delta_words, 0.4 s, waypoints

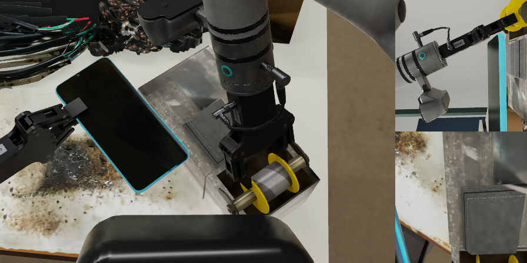R 101 633 250, 22 92 -33, 82 1 58, 48. L -113 590 292, 78 0 63, 0 100 1, 7. Camera 768, 4 91 42, 100 -4 0

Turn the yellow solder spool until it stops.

R left 5 down 2 away 3 tipright 1 open 16 L right 0 close 7
